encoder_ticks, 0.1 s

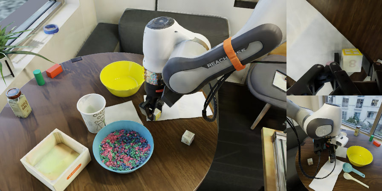R joints -2 8 1 -121 0 130 22, 566 -10 19, 0 1 -100, 41 91 1, 43. Camera 438 521 651, 22 -67 -71, -95 -31 0
2025,2138,2057,669,2043,3527,2300,43

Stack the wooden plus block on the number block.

2025,2138,2057,669,2043,3527,2300,43
